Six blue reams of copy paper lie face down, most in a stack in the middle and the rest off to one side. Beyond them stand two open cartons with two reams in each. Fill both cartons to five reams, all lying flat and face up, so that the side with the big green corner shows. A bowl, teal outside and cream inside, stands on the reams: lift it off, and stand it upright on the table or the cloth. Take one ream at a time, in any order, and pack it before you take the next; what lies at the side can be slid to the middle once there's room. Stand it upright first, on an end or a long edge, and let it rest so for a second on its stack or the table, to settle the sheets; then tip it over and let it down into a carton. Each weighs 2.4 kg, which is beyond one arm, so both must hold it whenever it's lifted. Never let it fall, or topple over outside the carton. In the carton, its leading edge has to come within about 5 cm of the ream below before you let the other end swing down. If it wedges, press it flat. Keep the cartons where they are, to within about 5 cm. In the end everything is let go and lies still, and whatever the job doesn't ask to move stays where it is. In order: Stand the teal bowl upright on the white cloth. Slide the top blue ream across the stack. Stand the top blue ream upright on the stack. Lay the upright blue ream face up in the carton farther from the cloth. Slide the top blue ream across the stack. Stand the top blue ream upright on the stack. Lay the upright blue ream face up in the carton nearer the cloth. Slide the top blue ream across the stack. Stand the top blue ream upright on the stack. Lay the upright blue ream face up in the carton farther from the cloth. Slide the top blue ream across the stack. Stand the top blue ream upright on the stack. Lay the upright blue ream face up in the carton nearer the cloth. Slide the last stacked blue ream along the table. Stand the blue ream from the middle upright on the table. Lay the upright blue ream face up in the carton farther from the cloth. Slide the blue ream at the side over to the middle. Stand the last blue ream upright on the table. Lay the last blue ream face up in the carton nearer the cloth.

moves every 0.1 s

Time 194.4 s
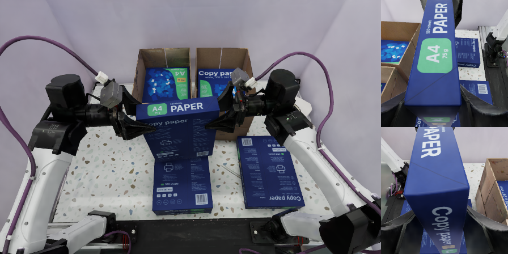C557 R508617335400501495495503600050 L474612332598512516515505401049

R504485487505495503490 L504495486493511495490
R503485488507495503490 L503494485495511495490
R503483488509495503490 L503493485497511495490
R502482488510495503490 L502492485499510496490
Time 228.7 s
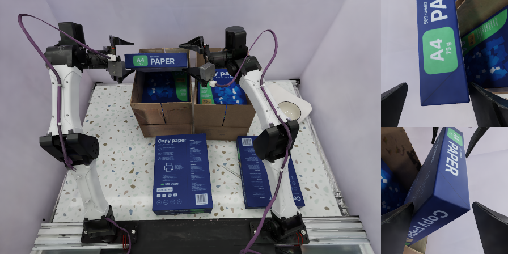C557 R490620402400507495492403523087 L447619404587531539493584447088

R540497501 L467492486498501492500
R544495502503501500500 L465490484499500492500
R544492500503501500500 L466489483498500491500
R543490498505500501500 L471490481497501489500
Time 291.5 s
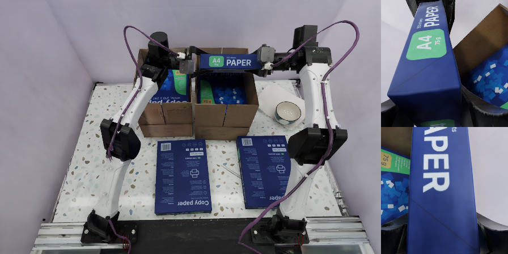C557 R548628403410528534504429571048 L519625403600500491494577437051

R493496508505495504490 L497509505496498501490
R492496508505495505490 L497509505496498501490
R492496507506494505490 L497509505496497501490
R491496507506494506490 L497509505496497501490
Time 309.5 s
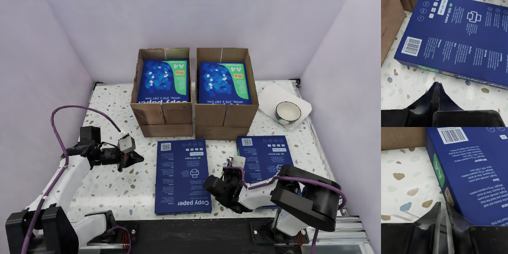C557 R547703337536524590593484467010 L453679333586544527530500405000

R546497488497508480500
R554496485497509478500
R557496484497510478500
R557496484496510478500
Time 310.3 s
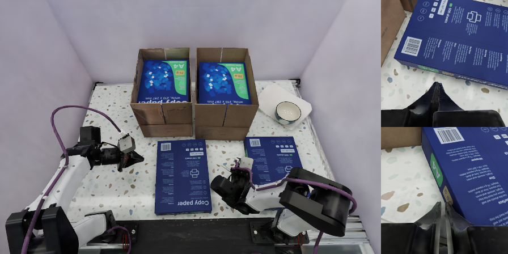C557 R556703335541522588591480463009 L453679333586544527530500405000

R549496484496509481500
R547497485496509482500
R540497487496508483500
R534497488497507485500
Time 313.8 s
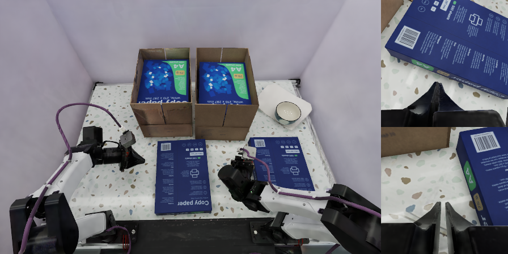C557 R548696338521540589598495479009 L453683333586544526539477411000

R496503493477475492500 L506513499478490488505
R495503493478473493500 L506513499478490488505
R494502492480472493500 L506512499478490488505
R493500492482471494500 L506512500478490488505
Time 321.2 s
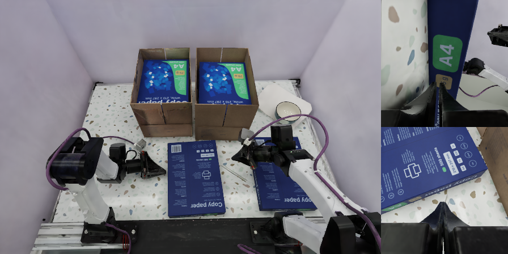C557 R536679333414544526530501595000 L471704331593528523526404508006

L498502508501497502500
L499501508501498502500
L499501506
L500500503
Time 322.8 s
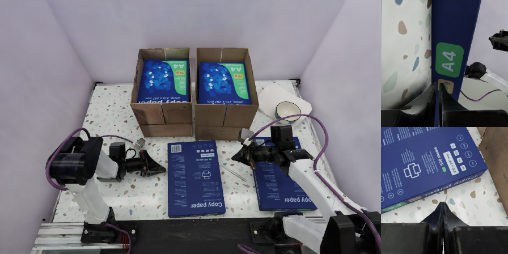C557 R536681333414544525529501596000 L470704333592529526528404508006

R491530502498486501500 L501488495502508490500
R487532501501483503500 L500491495501506491500
R485528502504482506500 L501493495501505494500
R483524504507480508500 L500495496501503496500
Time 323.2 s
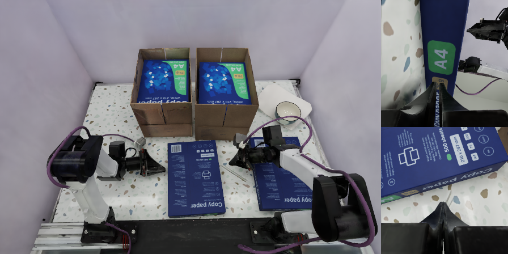C557 R535695333412546512518509598000 L470702333595524522523403506006

R485516504506484507500 L500497497501503497500
R485509506509485508500 L500498497501502497500
R484501509511487509500 L500498497501502497500
R483502510510487509500 L500499498
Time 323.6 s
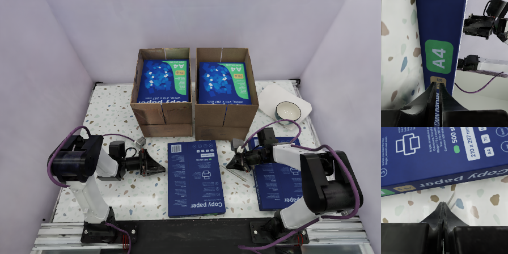C557 R533702332410543503507508599000 L470702332595522521521402506006

R485505508507488508500 L500499498
R486502507507490508500
R487498507507492508500
R488498505506493507500
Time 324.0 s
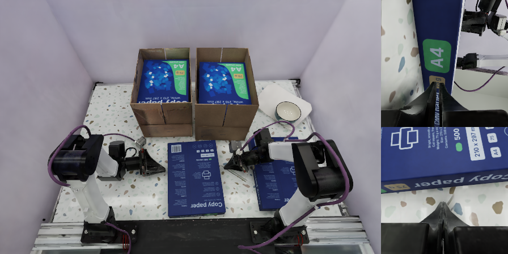C557 R531706333408540499501505600000 L470701332596520520520402504006

R488499505505493507500
R489502504504493506500
R490505504504493505500 L500501499
R492505503503494503500 L499501499
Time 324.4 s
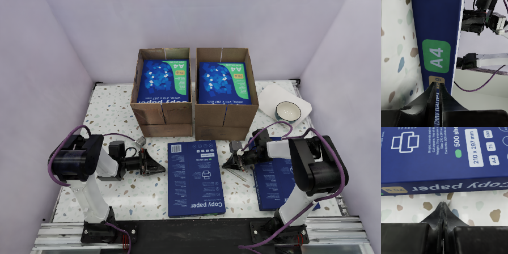C557 R529706334406533496497502600000 L470701332596520520520402504006

R493505502502495501500 L500501499
R495505501501496499500 L500501499
R496505500501497498500 L500501498
R496505500500497498500 L500501498
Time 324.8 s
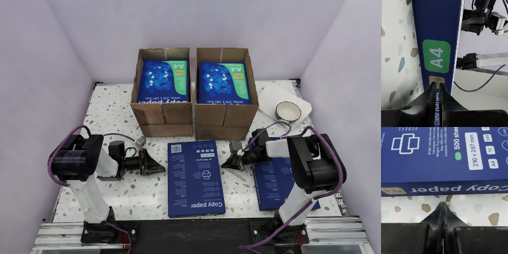C557 R529706334405532495495501600000 L470701332596520520520402504006

R496505500500497498500 L500501498
R497505500500498498500 L500501498
R499505499 L500501498
R501505498
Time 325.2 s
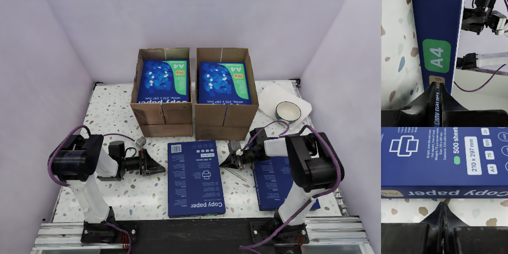C557 R528706335405531494493499600000 L470701332596520520520402504006

R502505498499500497500
R502505497498500497500
R502504498
R501504498
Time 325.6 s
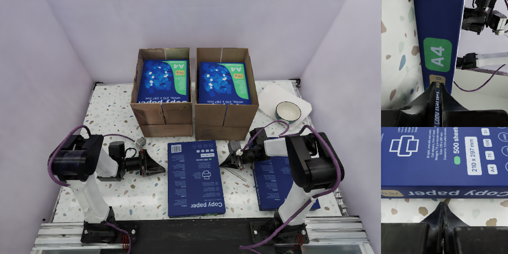C557 R528706335405531494493499600000 L470702332596521520520402505006

R501504498
R501503498
R501503499
R501503499
R501504498 L503500501
R500504498 L505500500
R498504498499500499500 L507500501
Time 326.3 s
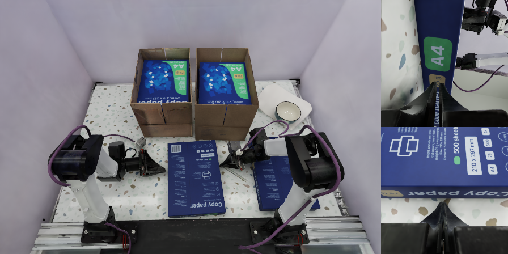C557 R528706335405531494493499600000 L470701331596520520520402506006

R496503498 L508500502
R492501494499498501500 L510500501502501500500
R489498491497497504500 L510500500502502500500
R483493484496494508500 L512498496502505499500
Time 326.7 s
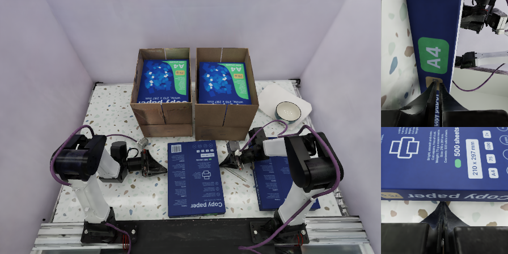C557 R527706335405532493492498600000 L473701331596520519519402505006

R475487478495491512500 L514497493502507499500
R467481471494487517500 L519493489503510497500
R460474463493483522500 L524490484503514496500
R459474463493483522500 L524484482505516494500
R459473463493483523500 L524478480506519491500
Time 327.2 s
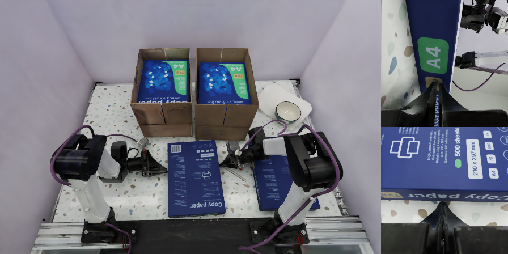C557 R527706335405532492491498600000 L473701331596520519519402505005

R459473463493484523500 L524474479507520490500
R459473464494484523500 L524470478508522489500
R460473464494484523500 L524468478508522490500
R460473464494484523500 L525466479508521490500
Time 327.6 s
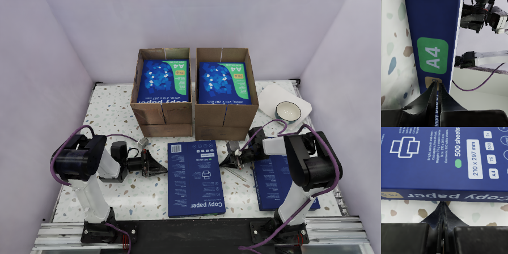C557 R527706335406532491490498600000 L473701331596520518519402505004

R460473465494485522500 L526463480508521491500
R461474465493486522500 L526460481507520492500
R461474465493486522500 L527462482507519493500
R462474464493486522500 L526464485507517494500
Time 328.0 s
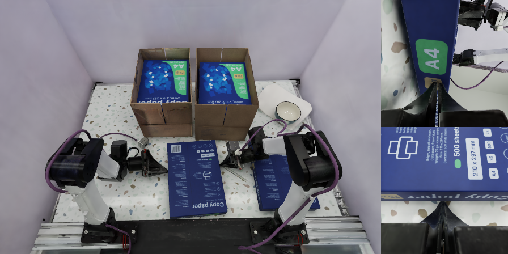C557 R527706335406532491490499600000 L473698329597520516520402506004

R462474465493486522500 L525471489507515495510
R463475465494486522500 L525476492507513497510
R463475465494486521500 L524479495508512498522
R464475466494486521500 L524480497508511500517
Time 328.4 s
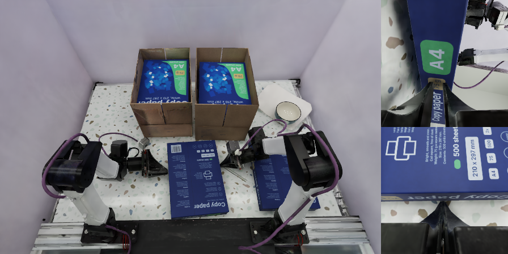C557 R527706335406532491490498600000 L474697328596523516522403507019

R464475466494487521500 L524482499508510500526
R464476468494487521500 L524483500508509501517
R465476468493487521500 L525484502507508500526
R466476467493487520500 L526486505508507500517
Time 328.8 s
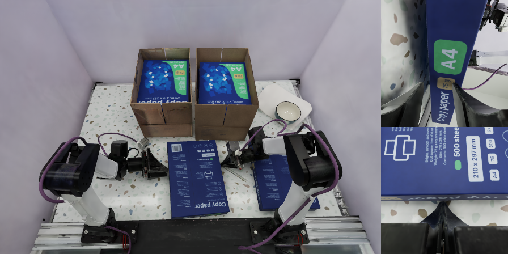C557 R527706335406532491490498599000 L473698328595526516525404509046

R466477469493488520500 L528485507507505498520
R467477470494488520500 L529484509508504498510
R467477470493489520500 L531484511507502496508
R468478470493489519500 L531485513507500496500
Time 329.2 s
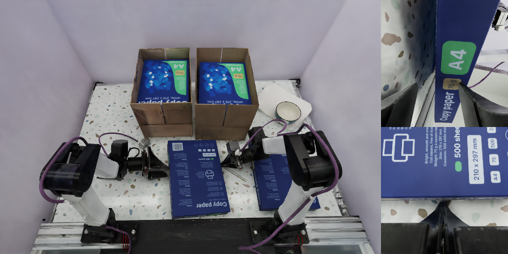C557 R527706335406532491490498599000 L474696328596523515522403509059

R468478471494489519500 L532486513506499495500
R469479470493489519500 L533488514506498496500
R470479471493490518500 L534487515505497495500
R470479471493490518500 L535487515505496495500
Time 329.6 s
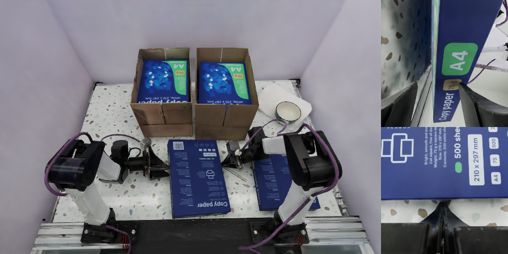C557 R527706335406532491490498599000 L476694328598516514515402510060

R471480472493490518500 L536488515504496495500
R472480472494490517500 L537489515503495495500
R472481472494490517500 L536488515503495496491
R472481473494491517500 L536487515503494497491
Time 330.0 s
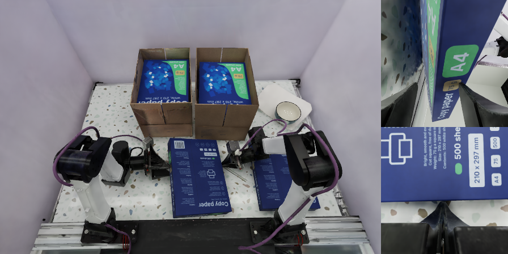C557 R527706335406532491490498599000 L478690328599509511508401511056

R472481474494491517500 L534488515503493498485
R472481473494491517500 L533491514503493499492
R475483475495492515500 L529492516504492499492
R478485477495493514500 L526492518506491500500
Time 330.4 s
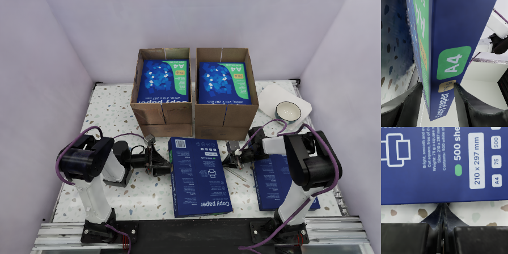C557 R527706335406532491490499600000 L480686327599505509504401510044

R482488481496494511500 L522489520508490499500
R486492484496496509500 L518486523510490498500
R488493485496496508500 L516485525511489498500
R489494486496497507500 L515483526511488498500
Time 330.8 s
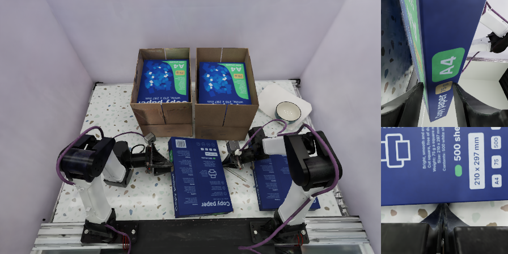C557 R527706335406532491490499600000 L480684328599503510503400507043

R490494487497497506500 L514482526510487498500
R492496489497498506500 L513480527510487498500
R494497490497499505500 L512477529510486498500
R495498491497499504500 L511474530511485497500
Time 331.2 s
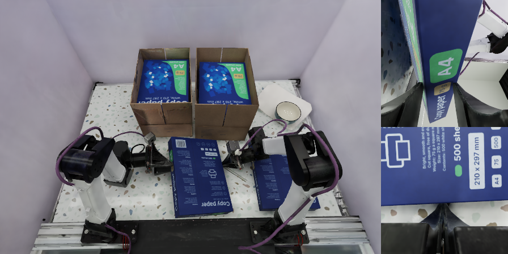C557 R527706335406532491490499600000 L481684328599503511503400507044

R496499492497500503500 L510470528513486497514
R497499492497500503500 L509467526515488496514
R496499492497500503500 L509463526516488496526
R495498491497499504500 L510462526517488495516
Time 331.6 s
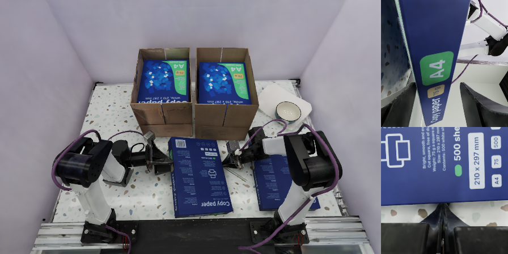C557 R527706335406532491490499600000 L481681329599503513503400507069

R494497490497499504500 L511465528518488495511
R493497490497498505500 L513470530517487495500
R493497489497498505500 L515472531516487495500
R493497490497498505500 L516473533516487495500
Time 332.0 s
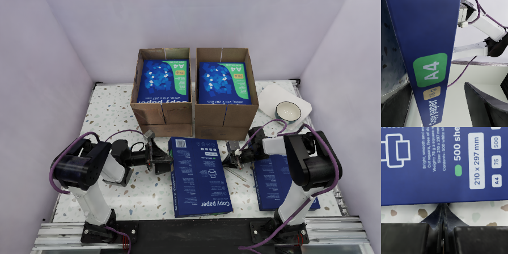C557 R527706335406532491491499600000 L482680330599504515503400506075

R493497489497498505500 L517473533516488495500
R493496489497498505500 L518473532516489495500
R494497490497499504500 L516477530515490495500
R495498491497499503500 L513480527514492496500
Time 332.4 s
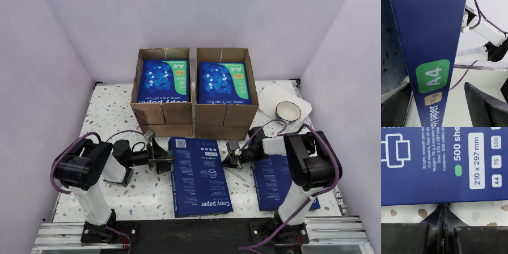C557 R527706335406532491491499600000 L483681331598505518503400508076

R497499492497500503500 L510483525513493496500
R498500493498500502500 L509483522513494496500
R499501493 L508483520513495496500
R500501494498501501500 L507483518513496496500
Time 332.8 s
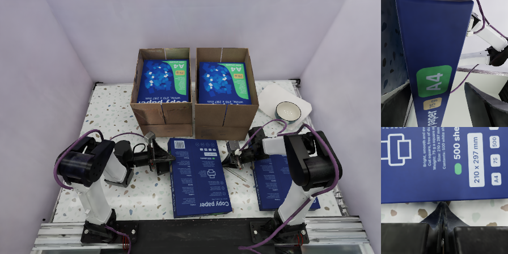C557 R527706335406532491491499600000 L483685332598507519505401511076

R500501494 L507480518514497496500
R501502495 L506480516514497495500
R501502495498501500500 L506480515514498495500
R501502495 L506479515514498495500
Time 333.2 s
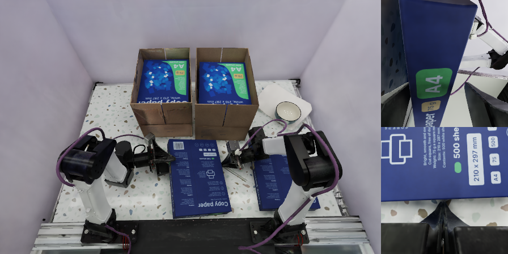C557 R527706335406532491491499600000 L482687332597509521506401514076

R502502496 L506477514515499495500
R503503496498502500500 L506476513515499495500
R503503496 L505477512515500495500
R503503497 L505477512514500495500
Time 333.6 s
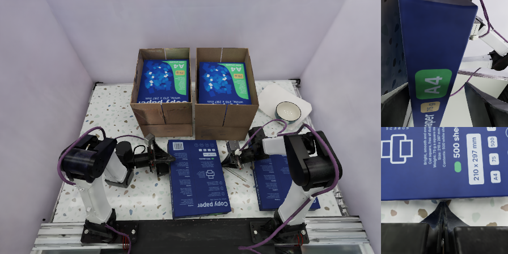C557 R527706335406532491491499600000 L482688332597510521507401515076

R503503496 L505477512514500495500
R503503496 L505475512514500494500
R503503496 L505474512514500494500
R503503497 L505474512514500494500
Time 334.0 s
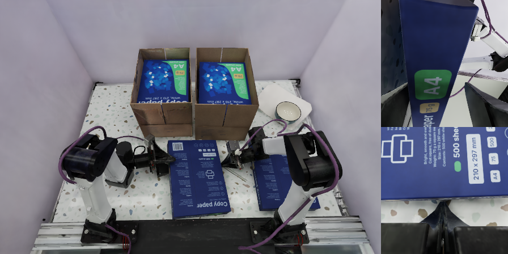C557 R527706335406532491491499600000 L482689333597510521507401516076

R503503497 L506472511515500494500
R503503496 L506471511515501494500
R503503496 L506472511515501494500
R503503496 L505472511516501494500
R503503496 L505472511516501494500
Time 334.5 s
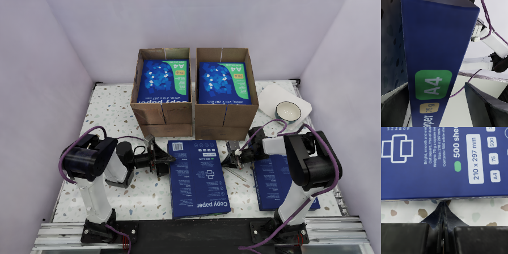C557 R527706335406532491491499600000 L482689333597510522507402517076

R503503496 L505472511516501494500
R503503496 L505472511516501494500
R503503496 L505472511516501494500
R503503497 L505472511516501494500
R500500500500500500500 L500500500500500500500
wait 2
L501495499503501499500
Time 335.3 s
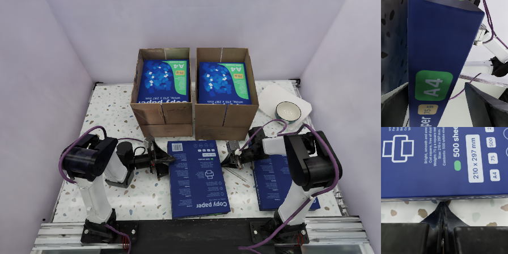C557 R527706335406532491491499600000 L482692333596513523509403521076

L501492499505502498500
L501490498506502497500
L501491498505502497500
L501491498505502497500
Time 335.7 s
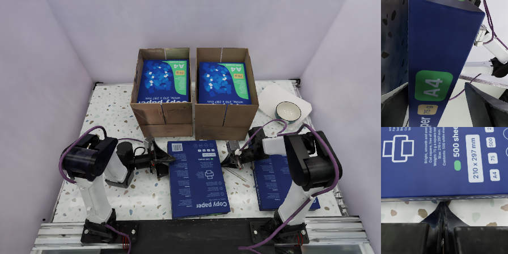C557 R527706335406532491491499600000 L482692333596513523508403521076

L501491498505502497500
L501491499505502498500
L501493499504502498500
L501494499504502498500
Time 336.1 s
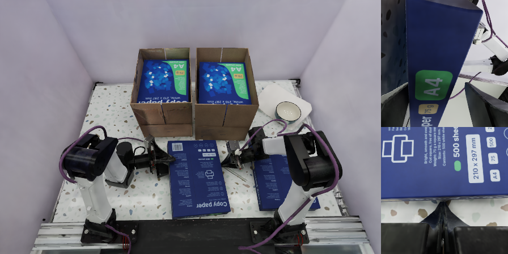C557 R527706335406532491491499600000 L482691333597512523508402519076

L501495499503501499500
L500496500
L500496500
L500497500
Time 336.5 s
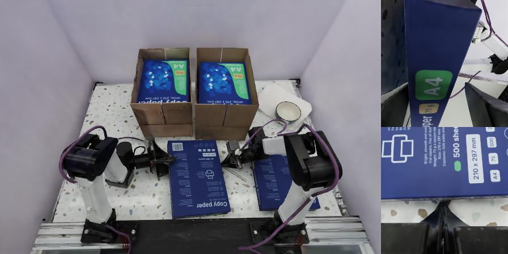C557 R527706335406532491491499600000 L482690333597511522507402518076

R498498501501500501500 L501491502505501498500
R496496500501499502500 L503485505509501497500
R492492499502498505500 L504480510512499496500
R487487498502496508500 L506475516516498496500
R488488498502496508500 L508475516518498497500
